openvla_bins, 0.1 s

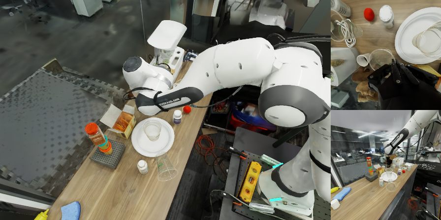R -86 -17 904, 8 41 91, -39 85 -35, 2. Camera 835, 0 -57 -82

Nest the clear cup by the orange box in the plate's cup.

128 126 125 128 128 128 8
